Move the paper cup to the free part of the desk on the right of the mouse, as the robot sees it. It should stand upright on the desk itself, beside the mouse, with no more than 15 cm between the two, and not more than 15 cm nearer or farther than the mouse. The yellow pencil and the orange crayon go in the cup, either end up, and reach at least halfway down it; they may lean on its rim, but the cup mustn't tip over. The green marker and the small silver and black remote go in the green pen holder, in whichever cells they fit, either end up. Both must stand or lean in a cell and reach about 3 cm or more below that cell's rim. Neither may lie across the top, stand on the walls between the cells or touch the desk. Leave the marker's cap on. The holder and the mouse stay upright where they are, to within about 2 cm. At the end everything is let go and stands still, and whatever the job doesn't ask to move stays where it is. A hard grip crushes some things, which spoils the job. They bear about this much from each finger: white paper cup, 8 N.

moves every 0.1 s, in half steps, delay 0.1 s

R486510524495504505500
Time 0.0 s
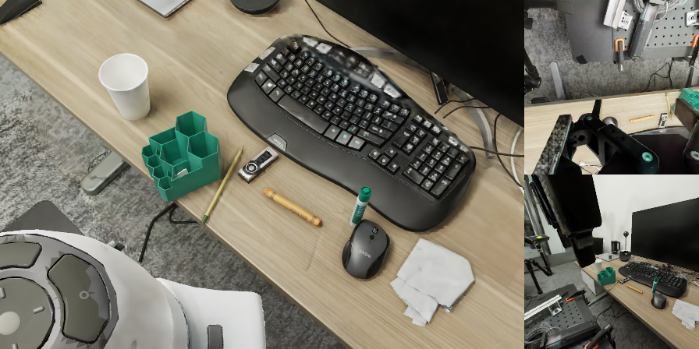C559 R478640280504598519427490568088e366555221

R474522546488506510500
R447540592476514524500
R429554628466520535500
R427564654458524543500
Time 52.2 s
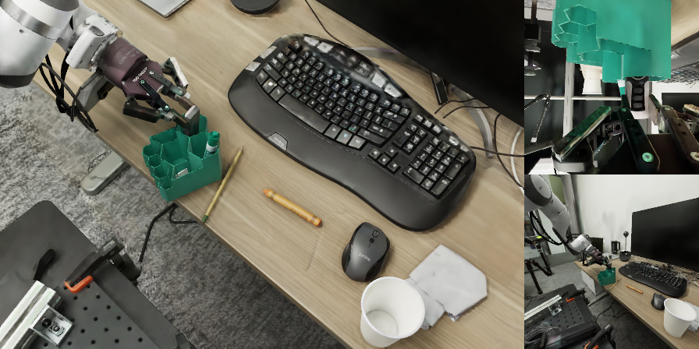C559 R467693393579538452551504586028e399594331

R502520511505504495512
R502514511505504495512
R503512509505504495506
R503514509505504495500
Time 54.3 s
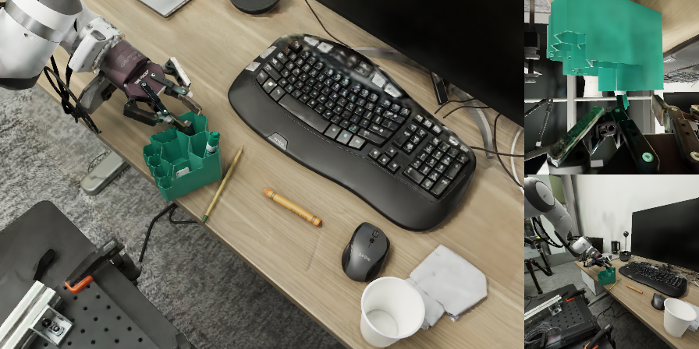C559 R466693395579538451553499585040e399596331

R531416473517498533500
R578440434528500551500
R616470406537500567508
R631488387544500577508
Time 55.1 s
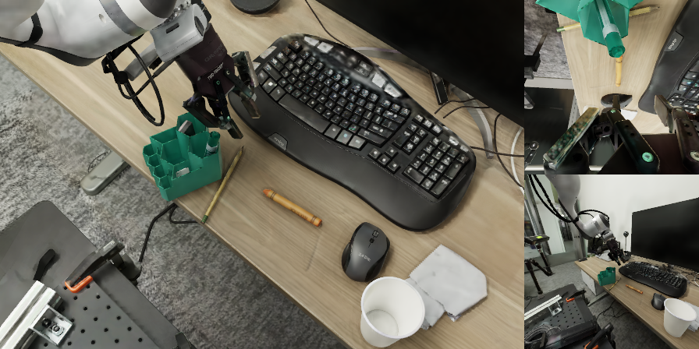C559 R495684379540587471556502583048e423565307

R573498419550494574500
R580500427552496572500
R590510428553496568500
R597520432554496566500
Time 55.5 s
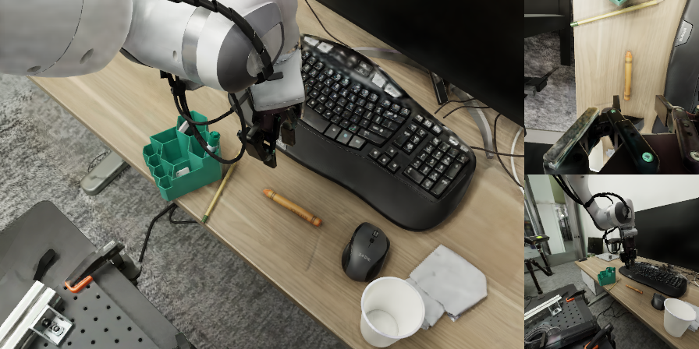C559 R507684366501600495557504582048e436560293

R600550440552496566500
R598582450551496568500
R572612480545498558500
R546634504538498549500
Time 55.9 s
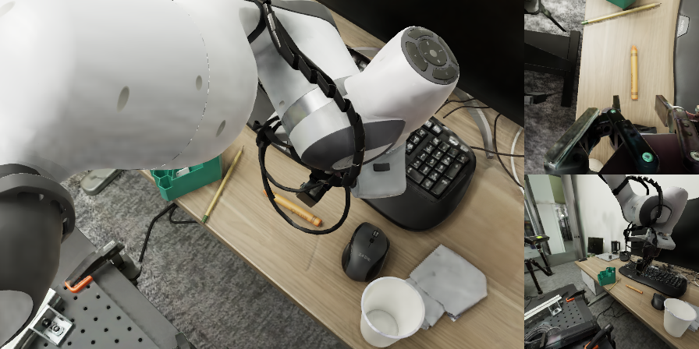C559 R519689354468593520557502582048e452567284

R523606522525498533500
R511570530515496517500
R509530528507496507500
R509504518
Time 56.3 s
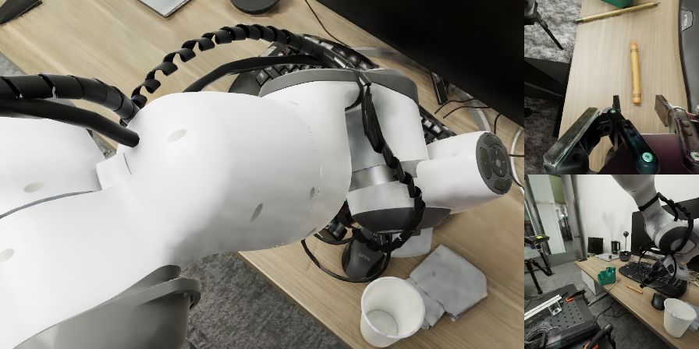C559 R520703355456585529556501583048e464580283

R509496506
R511502498
R507508495
R503512492
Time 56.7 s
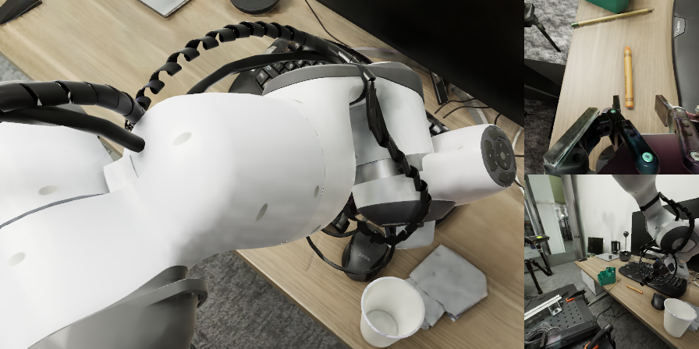C559 R521701357455584530555500583048e465581283

R503514492
R501510494
R503504496
hold
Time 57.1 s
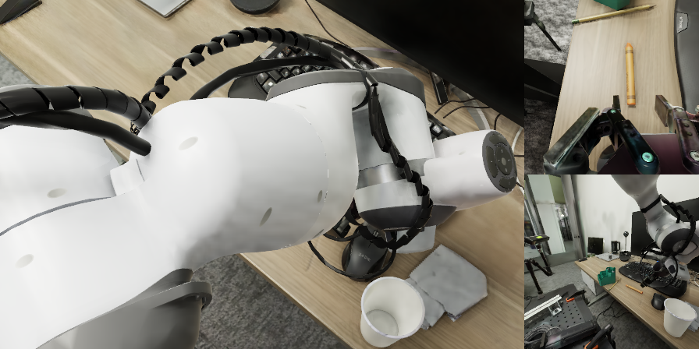C559 R522703356455584529556501583048e465582283

hold
hold
hold
hold
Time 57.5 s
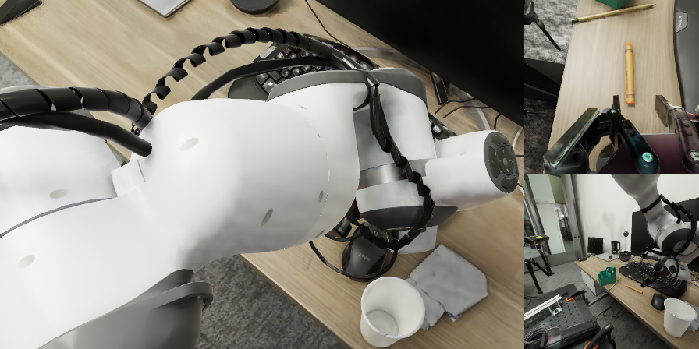C559 R522703356455584529555501583048e465583284

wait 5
R487526506
R477554514
R468578521
R467596525
R476584522
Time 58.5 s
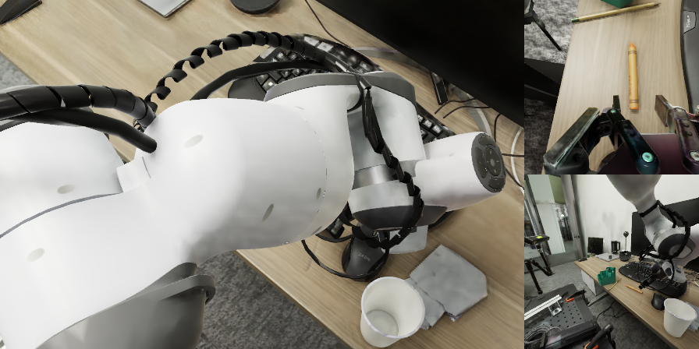C559 R518710358454584528554502584048e466585285

R485564518
R494540513
R500524510
R504514511505502497500
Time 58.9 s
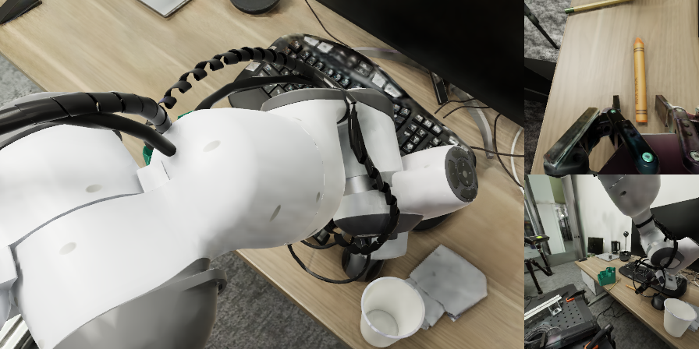C559 R515718359454584527554503584048e467589287

R504510511
R504508511
R504508511
R504508511503504496460
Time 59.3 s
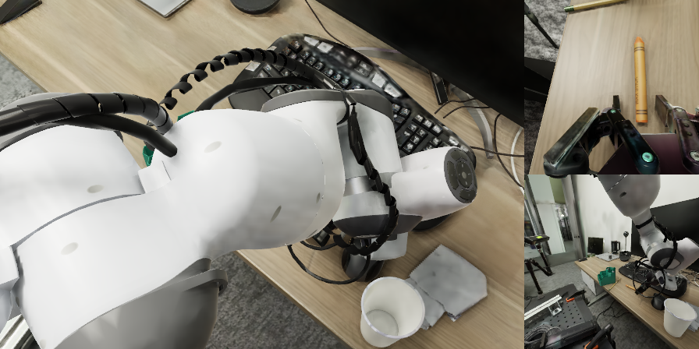C559 R516718359454584528554502584048e467589287

R501508508502504498460
R499506506502502498460
R495504503502502500464
R496500499500500500474
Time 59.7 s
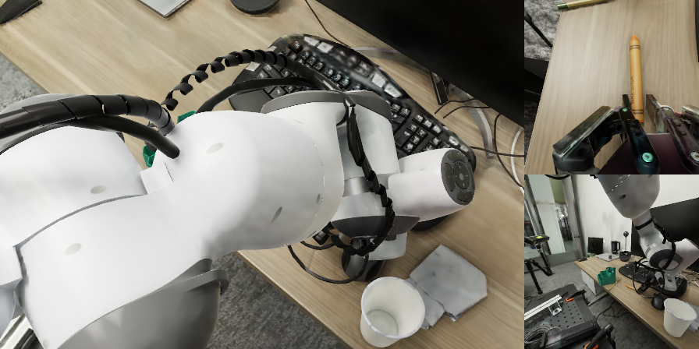C559 R516719361455585529555500583016e467589288

R496500497500500500483
R499500496500500500486
R499500496500500500486
R499500496500500500486
R499500496
R499500496
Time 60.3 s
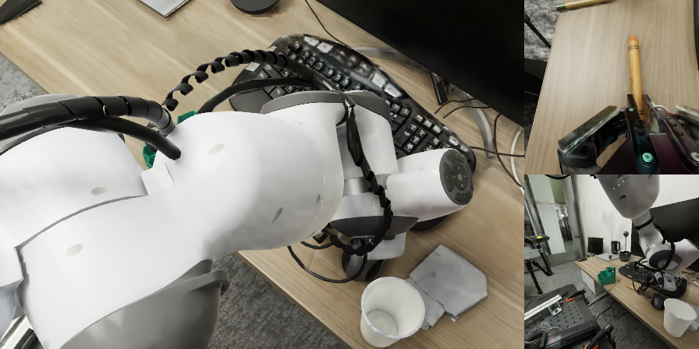C559 R516719361455585529555500583014e467589287

R499500496
R499500496
R499480496
R499462496
R507418481492500490490
R516378468485502481490
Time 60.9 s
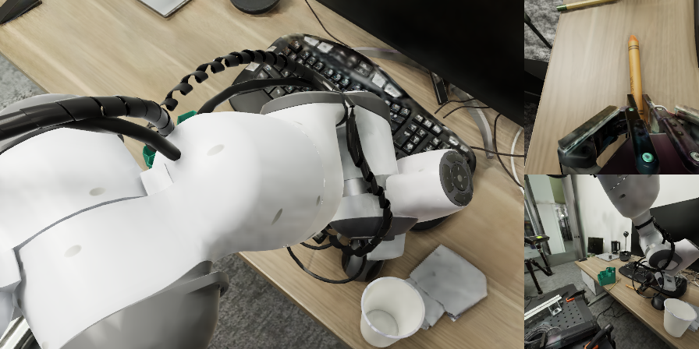C559 R516717361456585530555500583014e465586287

R528354446470506460490
R533346427457512444490
R528356418446514434490
R520366418443516429490
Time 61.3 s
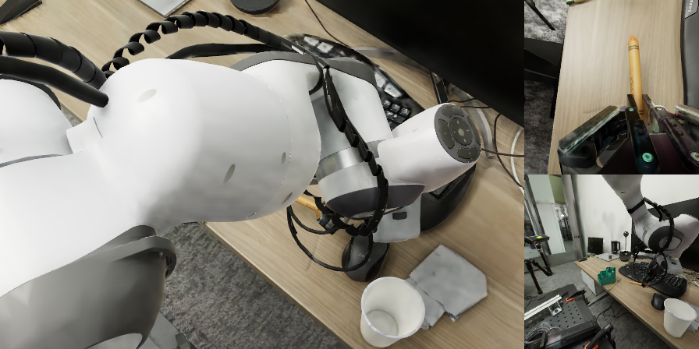C559 R524699352477596516557500582014e455572286

R518380420443516429490
R522390421446516428490
R528396420447516430490
R536396421448516428490
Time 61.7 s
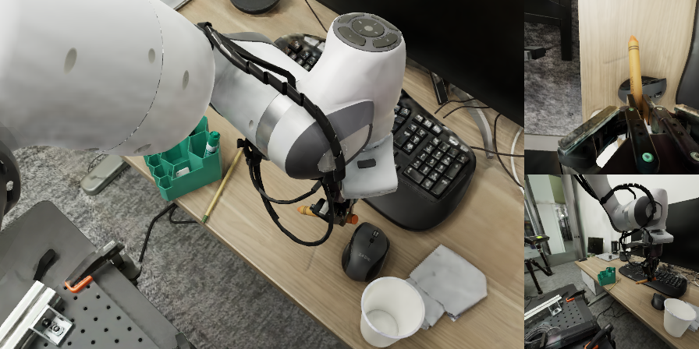C559 R527684340513598486561503579014e439558288

R543390418447516430490
R547384415447518430490
R549390417450516437490
R550398421455516442490
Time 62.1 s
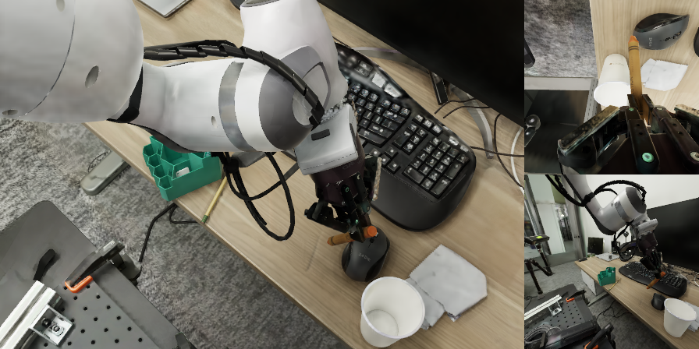C559 R533672327542581459566504575014e430554289

R539424448473512459490
R529444473484508473490
R522456492493506483490
R518460499496506487490
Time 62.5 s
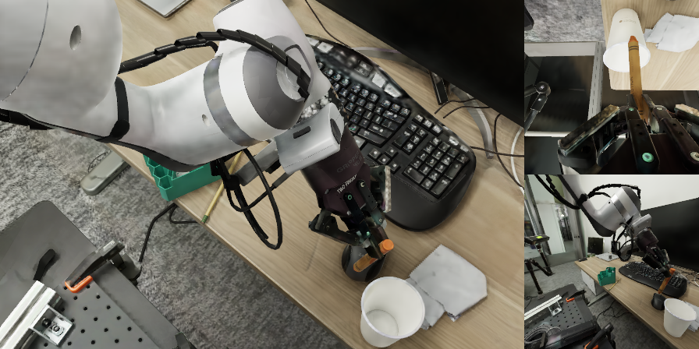C559 R535667320550570450568504573014e427553290

R518462503498504487490
R517462505498504487490
R515466507498504489490
R511474506499502494490
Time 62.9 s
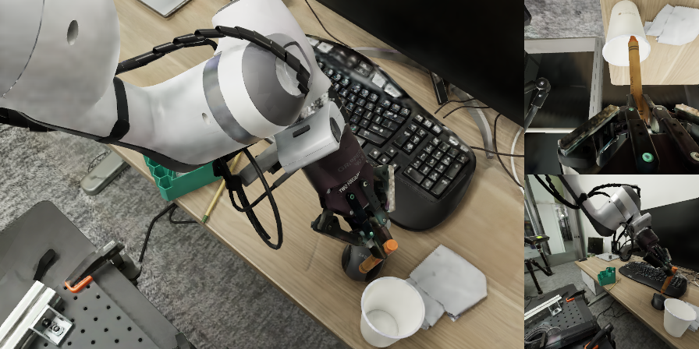C559 R537664320552568448570502572014e427553290

R507486505
R504494501
hold
hold
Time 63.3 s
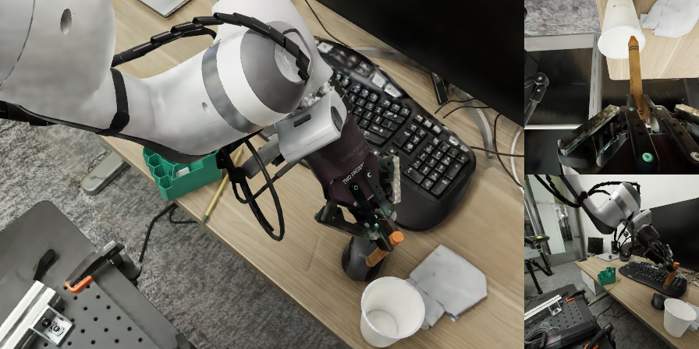C559 R538662321553567448570500572014e426553290

hold
R498504500
R498504500
R498504500
R498504500
R498504500
R498504500
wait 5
R522502477
R545502453
R564504426
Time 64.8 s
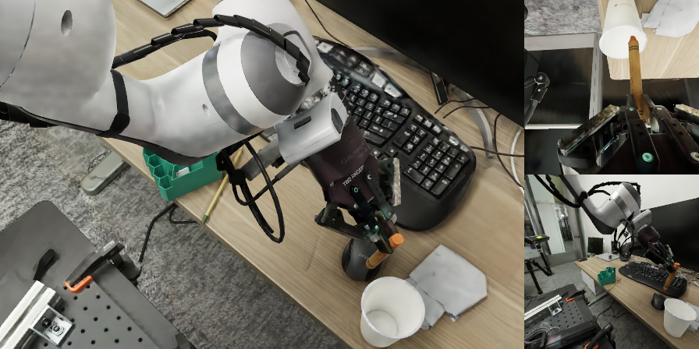C559 R539662319553567447570501571014e427553289

R577508408
R559536427
R538564456
R514590488
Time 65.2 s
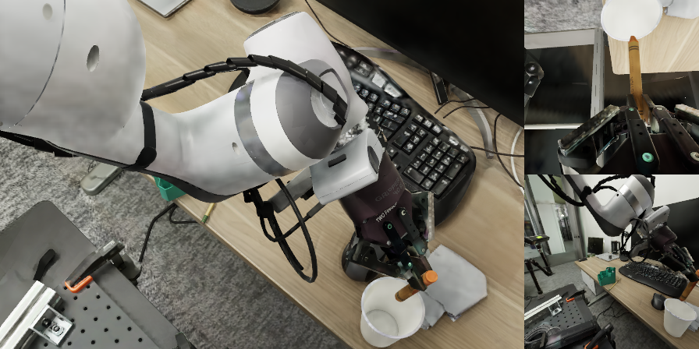C559 R547665306552567448571500571014e430554289

R503604509
R499610516
R499608518
R501604518
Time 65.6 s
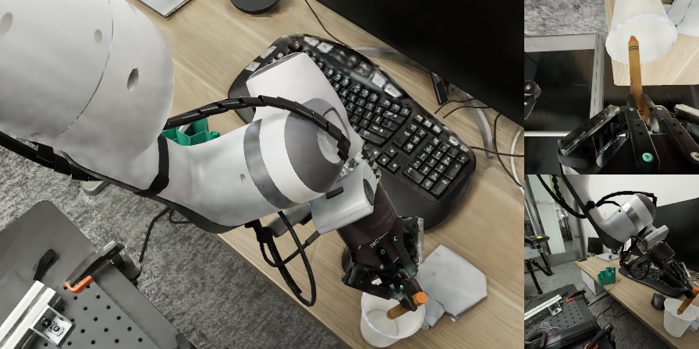C559 R545680307552568448570502572014e434559294

R503598521
R509570518
R514544515
R516522513501500496516
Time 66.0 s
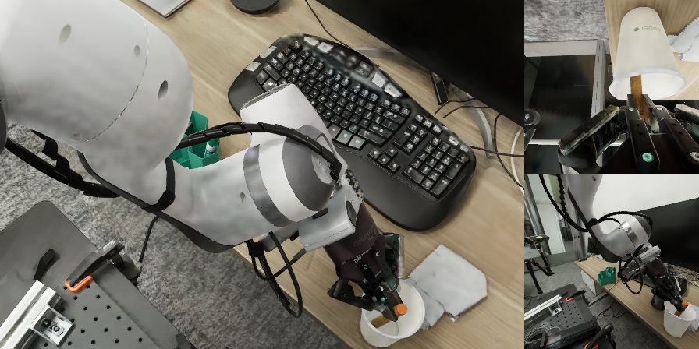C559 R543692308551568447570503571014e436564300

R516510511501500496516
R514504511501500496516
R513504508501500496509
R513504508
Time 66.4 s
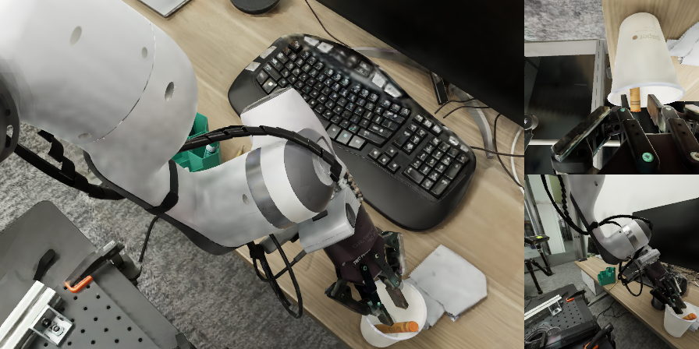C559 R544693308551568447570502571030e437566301

R513504508
R513504508
R511506508
R509504506
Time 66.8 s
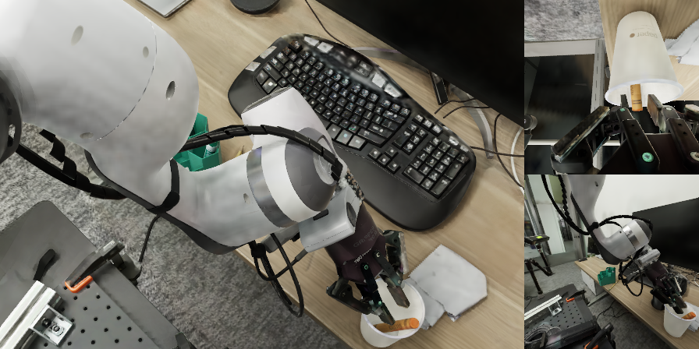C559 R544693309552567447570501571030e437566301

R506504503
hold
hold
hold
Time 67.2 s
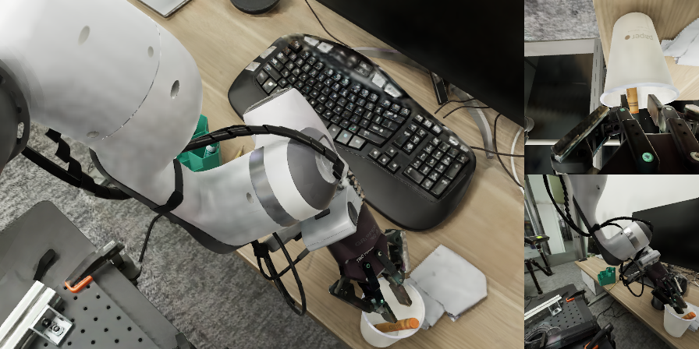C559 R545694309553567447570501571030e437567302

hold
R498498498
R498498498
R498498498
R498498498
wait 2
R488480508
R479464517
R456430541504494503500
R437402558505488507500
R415382581511468520500
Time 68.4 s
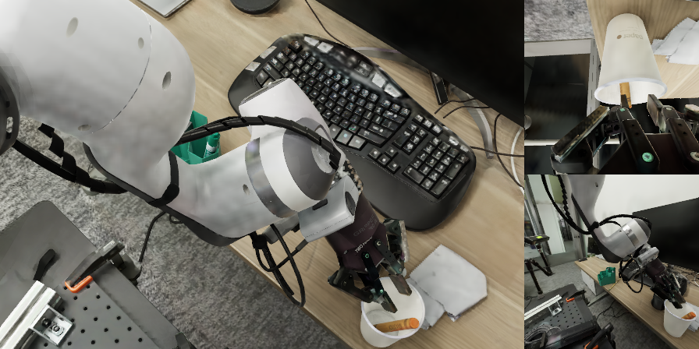C559 R544688315555567451568498573030e434563299

R398372598517452531500
R386388608521438542500
R380408617522428550500
R380436617519424554500
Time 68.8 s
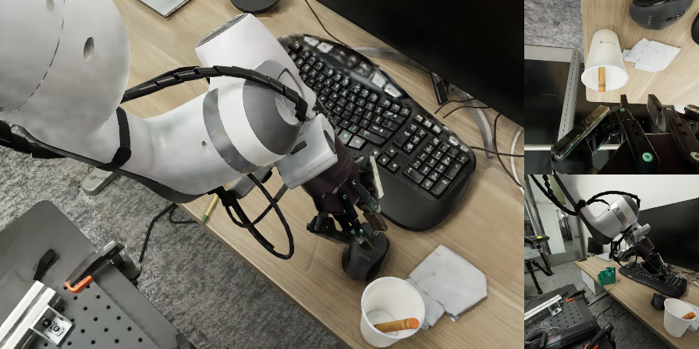C559 R532672334555579472545500589030e426553289

R386456616515420555500
R395474614509420556500
R403486615505418556500
R409494616499418555500
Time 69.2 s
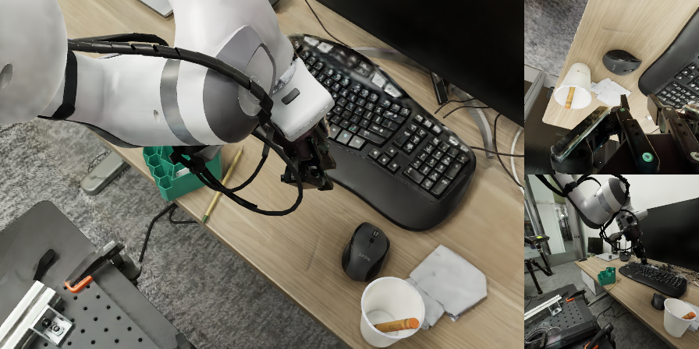C559 R516667352537593496508501600030e423548281

R414496621495416552500
R418500622489416553500
R421508628485416552500
R424526633479418553500
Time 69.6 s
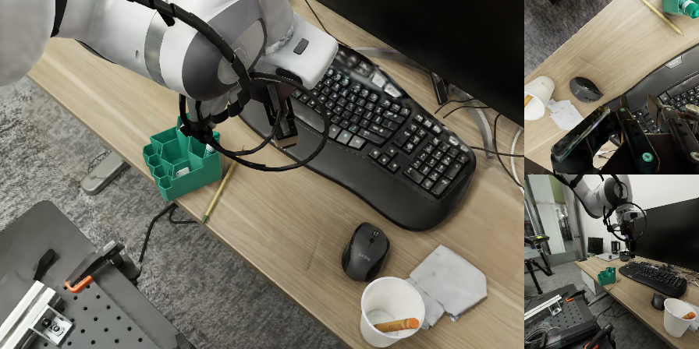C559 R502665369513599503467502594030e424550285

R425542637475418552500
R430578634469418549500
R437606629467418549500
R454648604464422544500
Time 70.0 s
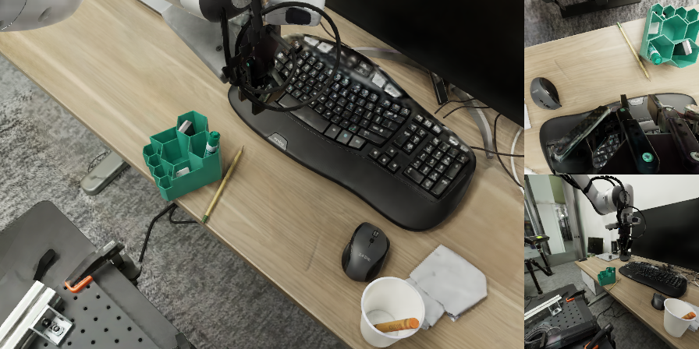C559 R489671385493599487432505573030e431563300

R472676580462422542500
R491676551464434532500
R502664537469444525500
R507606528483464517500
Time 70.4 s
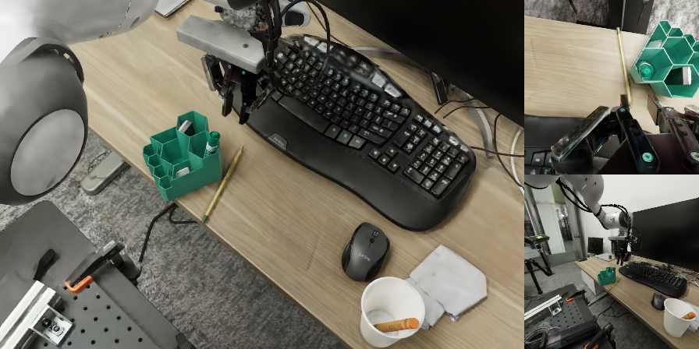C559 R485695392486592465411503545030e439587316

R506554523492480513500
R505510517498490510500
R504486513499496508500
R499482508501496506500
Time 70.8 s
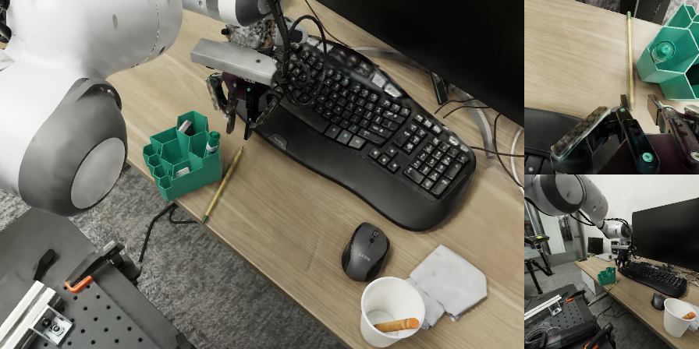C559 R486703394487591460408503538030e440601322

R495490503499496506500
R494500501499498506500
R494506499
R498508500
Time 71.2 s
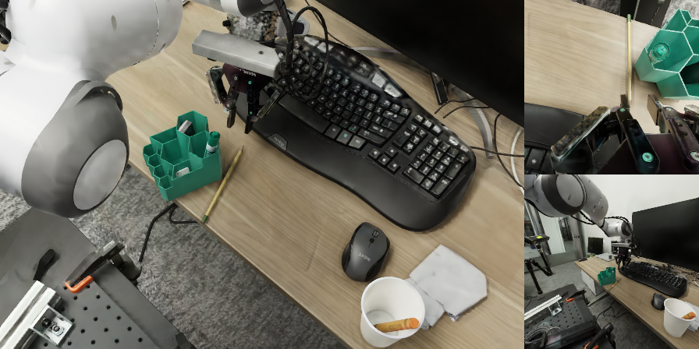C559 R486701395486590459407501536030e440603322

R500506500
hold
hold
R498496500
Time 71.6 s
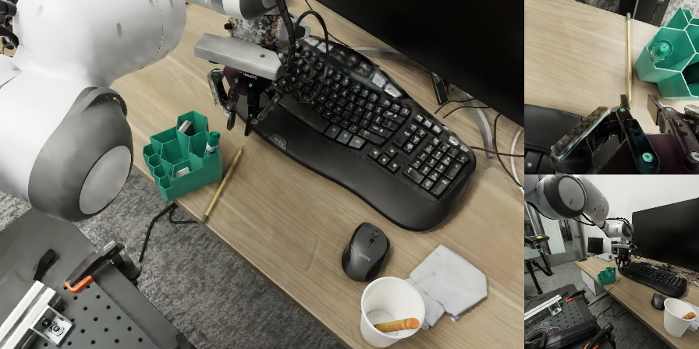C559 R486703395485590460407501537030e441604322

R498496500
R496498499
R496498497
R498498498
R496526489
R493556483
R494584479
R495602481
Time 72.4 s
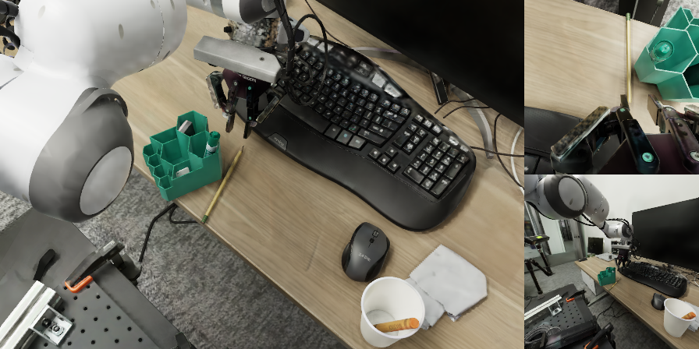C559 R485707393484590459407500536030e441605322

R498588487
R501566492
R504540499
R506524501
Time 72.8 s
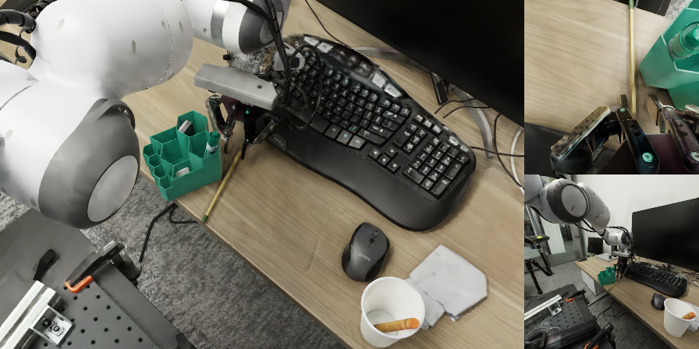C559 R484718391483589459407499536030e442608323

R508514503
R508512503
R508512503
R508512503
R508512503503502496469
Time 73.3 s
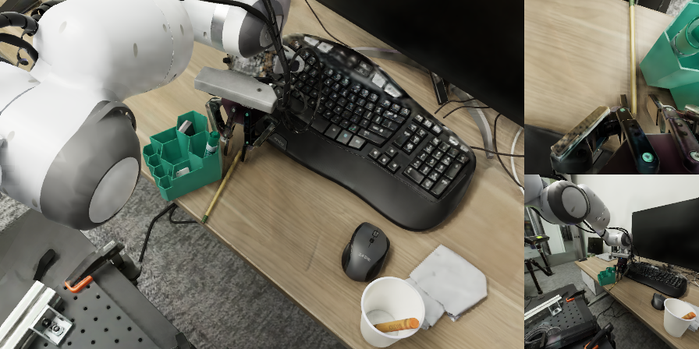C559 R484718391483590459407499536030e442609323

R506510501503502496469
R504508499500502498472
R503504496500502498482
R498502498500502498491
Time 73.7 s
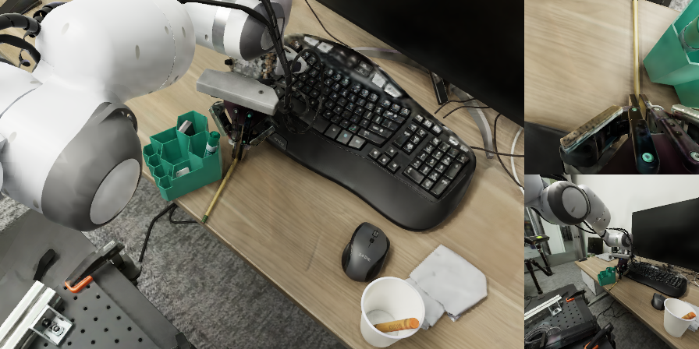C559 R485719392484590460407500537006e442609323

R496502499500502498494
R496502499500500500494
R496502499500500500494
R496502499
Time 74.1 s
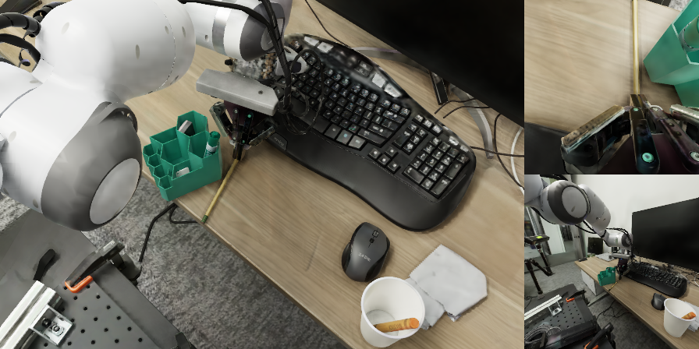C559 R485719392484590460407500537006e442609323

R496502499
R496502499
R496502499
R496478499
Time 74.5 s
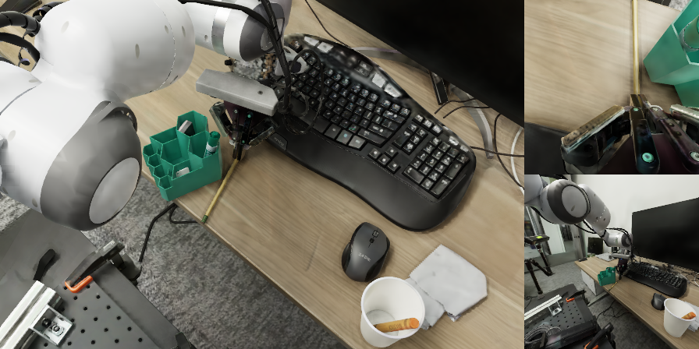C559 R485719392484590460407500537006e442608323

R496456499
R500402498500492500494
R504348499500486500494
R520302491502474500494
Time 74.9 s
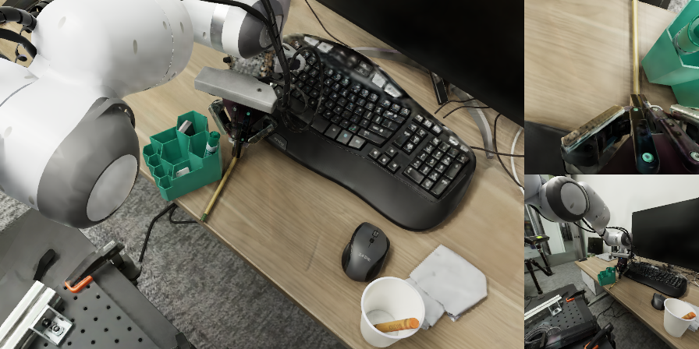C559 R485714393486591461407501536006e441603321

R532278481502464500494
R561284466508454499494
R585302454512448500494
R618340439522444502494
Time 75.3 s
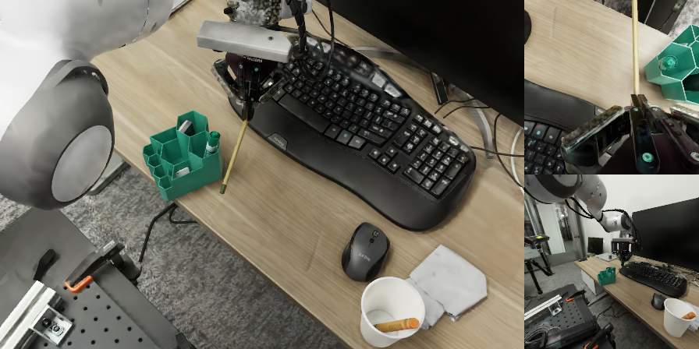C559 R493685393496593464402503518006e440588316

R642372431530440503494
R654400417541438507494
R654414405549436509494
R630420382558436514494
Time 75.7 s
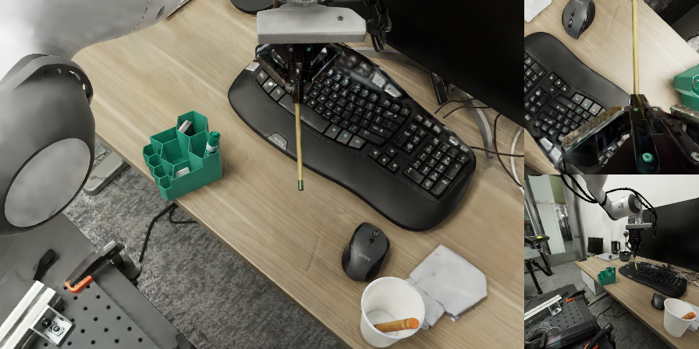C559 R517670384504598482401502489006e444574302

R602418365566436519494
R565418349571440526494
R540416340572442529494
R513420340575444533494
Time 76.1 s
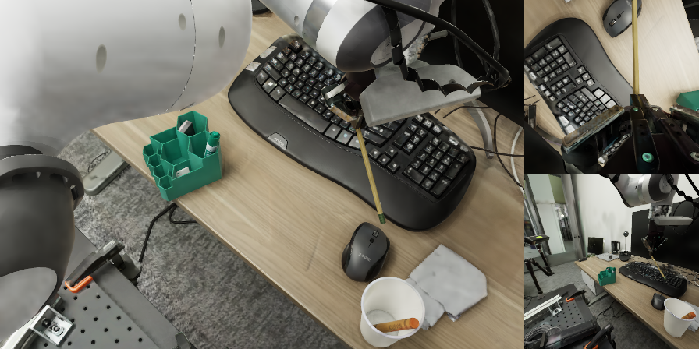C559 R532661363491598515408497462006e449563282

R499422343577446534494
R488426344576448540494e525494401
R488424346576450544494
R495436367568456540494
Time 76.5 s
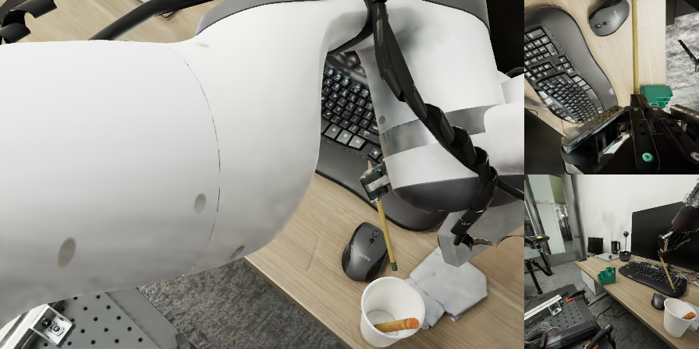C559 R531655335464584542419495441006e451559265

R507446390563464537494
R518462442547474522494
R523470484532482512494
R524470512522486504494
